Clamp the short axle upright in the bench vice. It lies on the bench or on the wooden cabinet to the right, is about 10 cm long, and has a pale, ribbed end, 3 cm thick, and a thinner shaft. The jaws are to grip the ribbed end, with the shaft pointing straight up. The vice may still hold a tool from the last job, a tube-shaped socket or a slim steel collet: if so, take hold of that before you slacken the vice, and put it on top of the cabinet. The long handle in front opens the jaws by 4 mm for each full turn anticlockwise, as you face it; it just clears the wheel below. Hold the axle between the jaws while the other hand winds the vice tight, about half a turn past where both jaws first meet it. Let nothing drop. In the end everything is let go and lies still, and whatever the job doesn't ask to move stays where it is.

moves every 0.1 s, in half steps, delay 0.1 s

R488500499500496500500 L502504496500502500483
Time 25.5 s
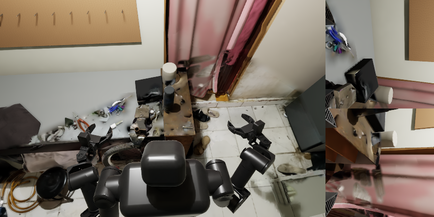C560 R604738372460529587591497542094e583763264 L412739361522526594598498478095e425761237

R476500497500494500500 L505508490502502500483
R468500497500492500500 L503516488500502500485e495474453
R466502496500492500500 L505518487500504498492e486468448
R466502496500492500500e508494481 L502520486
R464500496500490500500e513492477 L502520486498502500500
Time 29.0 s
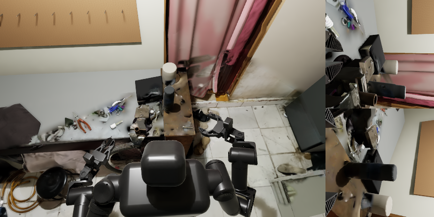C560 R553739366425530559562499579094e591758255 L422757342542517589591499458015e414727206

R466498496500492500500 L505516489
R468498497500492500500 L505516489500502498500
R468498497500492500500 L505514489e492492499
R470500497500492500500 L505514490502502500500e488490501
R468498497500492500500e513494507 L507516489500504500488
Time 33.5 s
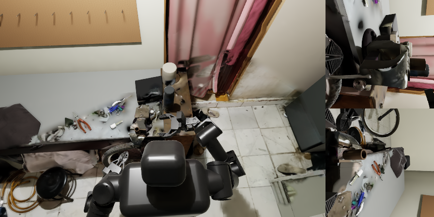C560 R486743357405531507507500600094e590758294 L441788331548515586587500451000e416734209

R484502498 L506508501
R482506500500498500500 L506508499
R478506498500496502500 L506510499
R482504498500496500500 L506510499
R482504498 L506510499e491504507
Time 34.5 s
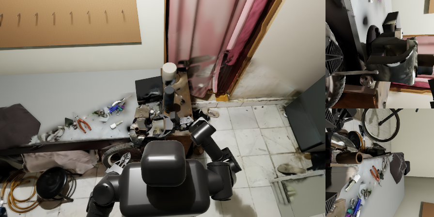C560 R478745356405531502502501600094e587758297 L443792330548515586587500451000e416736210

R490502499 L504506498
R490502501 L504504498
R490502501500498500500 L502504500
R490502501 L502504500
R490502499500498500500 L502506500
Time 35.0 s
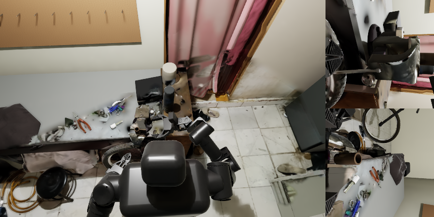C560 R476746356405531501501500600094e585758298 L444793330548515586587500451000e416736211

R490502499 L504506500e491502505
R490502499500498502500 L504504500e491502507
R490502499 L504504498
R490502499500498500500 L504506498
R494500499 L502504500
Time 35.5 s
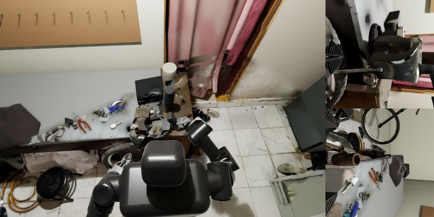C560 R474747355405531500500500600094e584759299 L445794330548515586587500451000e416737211

hold
hold
hold
R486504500500500500472 L505502509
R476508499500500500472 L512504517
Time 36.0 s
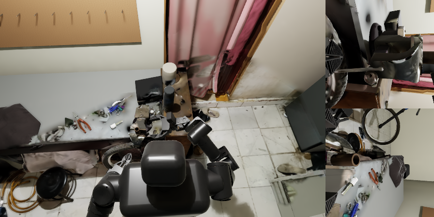C560 R473747355405531499499500600093e584759300 L445794330548515586587500451000e416737211

R470510497500500500476 L516502524
R472508499500500500488 L514500524
R482504500 L508498515
R486504500500500500485 L509500513
R484506500500500500485 L510500515
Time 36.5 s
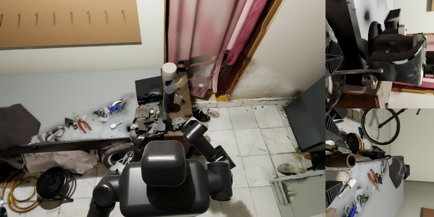C560 R467748355405531499499500600066e580760301 L447796334548515586587500451000e416740213

R480506500500500500488 L512498517
R482504500500500500495 L510498515
R482504500 L509500513
R484504500 L509500511
R488504501 L507500509e491506509
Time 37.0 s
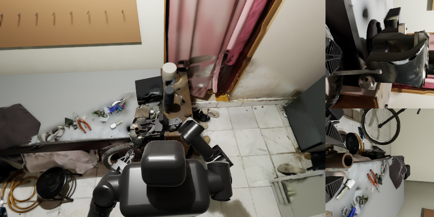C560 R463750355405531499499500600053e577760302 L449796337548515586587500451000e417742215

R490502501 L505500509e489504509
R490502501 L505500507
R490502501 L503500506
R490504501 L504500504
R490502501e505496509 L503500506
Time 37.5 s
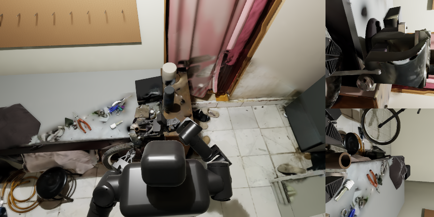C560 R461751355405531499499500600053e576760302 L451796339548515586587500451000e416743216

R490502499e505494509 L503500506
R494504501 L503500506
R492504499 L504500504
R490502501 L504500504
R490502501 L504500504
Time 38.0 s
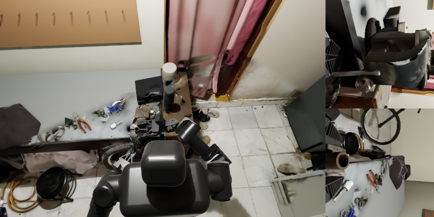C560 R458751355405531499499500600053e576760304 L451796340548515586587500451000e416744217

R492502501 L505500507
R492502501 L505500507
R492500499 L504498504
R496500500500500500460e507494507
R498498500500500500460e509494507
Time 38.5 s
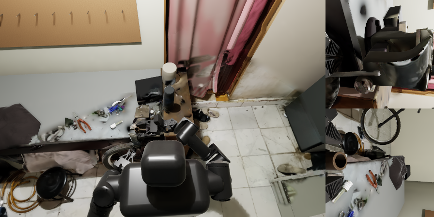C560 R456752355405531499499500600049e575760304 L452796341548515586587500451000e416744218

R502500502502500500460
R500500498500500500472
R500500498500500500471
R500500498500500500471
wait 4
L530506497
L559512494
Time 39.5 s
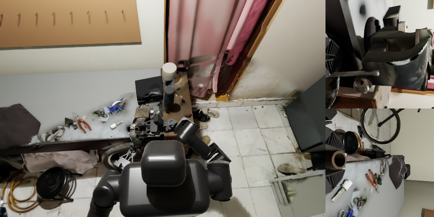C560 R457752355405531499499500600030e575759305 L452796341548515586587500451000e416744218

L569512495
L573500494
L575490492e508502499
L573480494e500500500
L571456492
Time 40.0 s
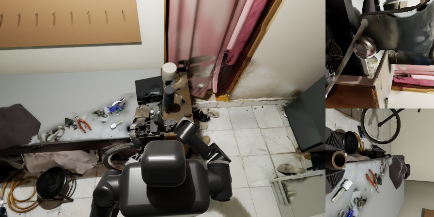C560 R457752355405531499499500600030e576759305 L467798341547515587588501453000e422747217

L569428493
L547406495
L523402496e476466479
L500394500e464462482
L492386501
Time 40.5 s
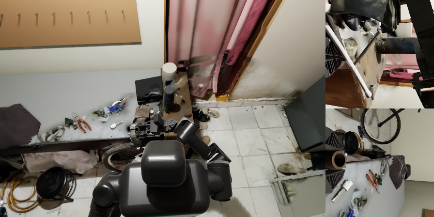C560 R457752355405531499499500600030e576759305 L479781339548516586587500452000e421740212

L475386503
L467390504
L447410504
L431426505
L421462505
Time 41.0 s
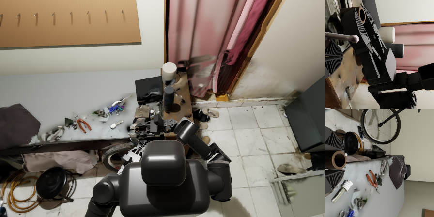C560 R457752355405531499499500600030e576759305 L471756340548514586587499451000e415730207

L421484505
L425498506
L425504506
L423510506
L425514506
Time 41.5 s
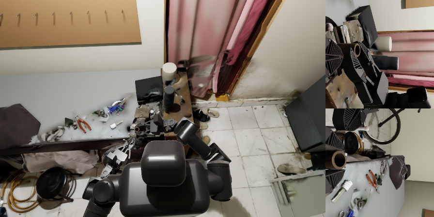C560 R457752355405531499499500600030e576759305 L455751341549514586587499451000e412724205

L441538506
L457560503
L468564502
L482566502
L492574501
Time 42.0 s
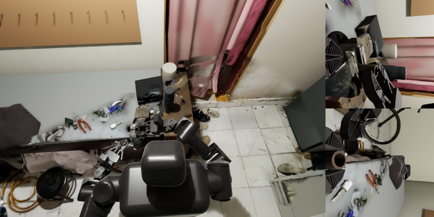C560 R457752355405531499499500600030e576759305 L442762342548514587587500451000e411728208

L496574500
L502574500
L506576501
L508574499
L516574498
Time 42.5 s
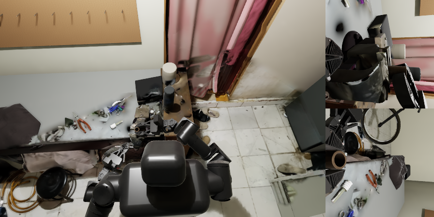C560 R457752355405531499499500600030e576759305 L442777342548514587587501451000e413736212

L526574497
L529570495
L543556495
L557546494
L563536495
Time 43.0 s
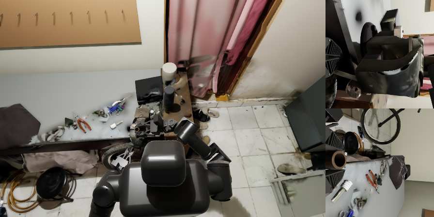C560 R457752355405531499499500600030e576759305 L450794342548514587588501452000e419744216

L567522493e503510508
L575510492e497504506
L578502488
L575482492
L571468496
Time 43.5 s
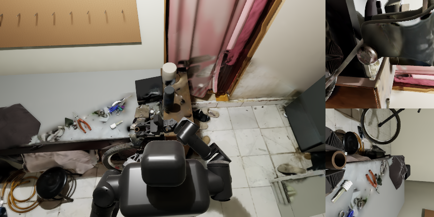C560 R457752355405531499499500600030e576759305 L466798340547515587588501452000e423746217

L565462493e490492497
L553440494e475482491
L549416493
L528398497
L508394499
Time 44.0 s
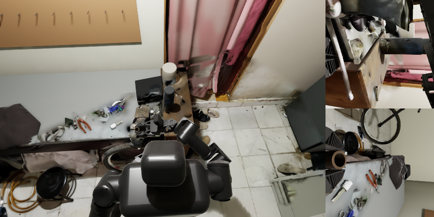C560 R457752355405531499499500600030e576759305 L479786339548516586588500452000e422743214

L498428502e479478490
L498468502e484492500
hold
hold
hold
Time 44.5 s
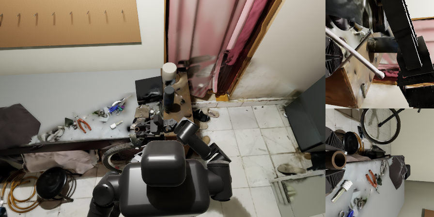C560 R457752355405531499499500600030e576759305 L480775339548515586587500451000e420739211

R500496500 L493496489
R500490500 L488494479
R500486500 L485498474
R500484500 L485502472
R500488500 L486502476
R500474500 L481486470
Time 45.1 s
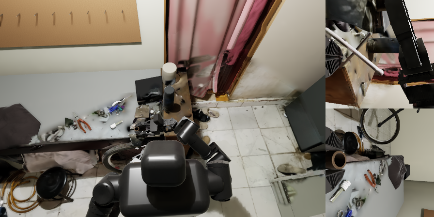C560 R457749355405531499499500600030e575759306 L477773335548514587587500451000e417733208

R500458500 L476470463
R500446502e492484533 L467454470
R500448502e494482536 L460444482
R502470502 L475462491
R500488502 L492490495
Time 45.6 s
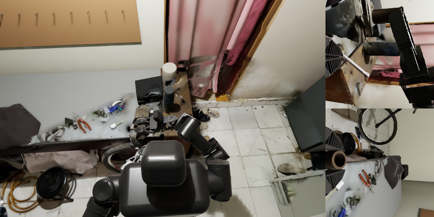C560 R457740355405531499499500600030e573757311 L470763329548514587588500452000e413721204

L500504496
L500504498
L500504498
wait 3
R511502505 L488502501498502502500
R521504508500502500490 L476500501496504504500
R529504513500504500490 L471496505495504506500
R529504509500504500490 L471494505495504506500
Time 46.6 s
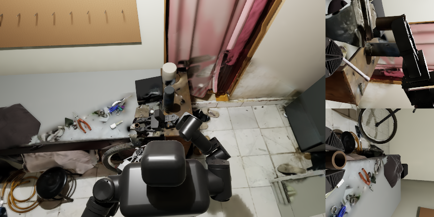C560 R459739356405531500500500600030e575756312 L466763329549517585587500450000e410718204

R529502509500504500490 L471494505497504506500
R519502506 L482496502
R519502506500502500490 L484498502498502502500
R523502507500504500490 L479496504496502502500
R529504511 L473494505495502506500
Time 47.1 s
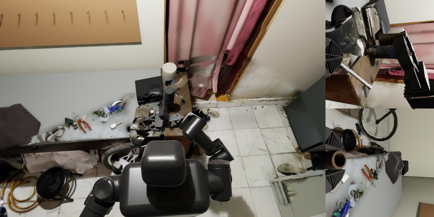C560 R465740358405531503503500600030e579756309 L460763329551521583585501448000e407714204

R529504509500504500490 L473494505497502506500
R531504511 L474496503498504504500
R529504509500504500490 L474498503496504504500
R529502511 L471498505495502506500
R521502506500504500490 L481496504
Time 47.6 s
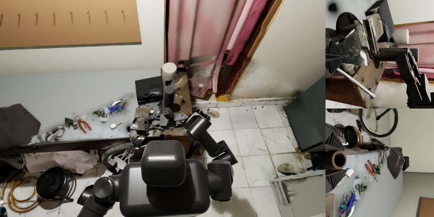C560 R471741361405531506506500600030e583756307 L454762330552526581584501446000e404711205

R521504508 L481496504498502504500
R525508507500504500490 L477498506496504504500
R529510511 L475496509498504504500
R529510509500504500490 L475498509498502504500
R529508511 L473500507495502506500e481486510
